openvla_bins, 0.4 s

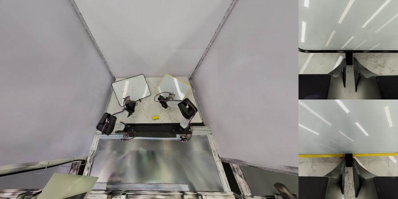R 253 38 1039, 57 -25 78, 77 50 -40, 13. L -242 71 1019, -39 -38 84, 88 -41 23, 13. Camera 949, -2 -50 -86

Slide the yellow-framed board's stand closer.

124 116 135 129 134 139 0 132 127 128 125 137 145 0
